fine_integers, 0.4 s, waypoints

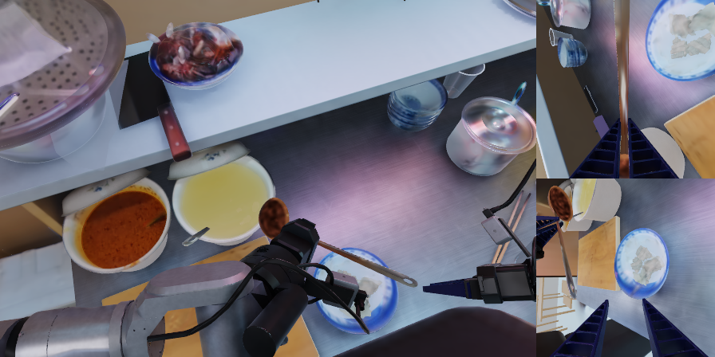R 197 -293 171, 43 67 -60, 5 -68 -73, 44. L 341 -116 213, 37 -63 -69, -49 49 -72, 11. Camera 147 35 817, 48 -18 -86, -35 -94 0
19679,-29321,17134,-22632,1671,-5407,4438,34079,-11643,21293,-9539,25862,-11711,1073

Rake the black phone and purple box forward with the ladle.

18995,-29320,21302,-21096,-688,-7174,4496,34078,-11627,21257,-9525,25864,-11717,0
